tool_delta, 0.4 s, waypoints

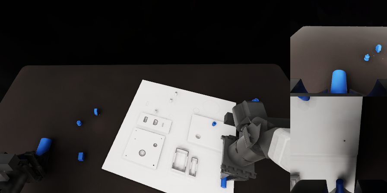R 226 536 106, 2 100 8, 95 0 -31, 11. L -330 537 172, -1 30 96, 100 0 1, 43. Camera 559, 0 80 59, 100 1 0

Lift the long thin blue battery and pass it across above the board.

R507498475501503500489 L563511472495505502501
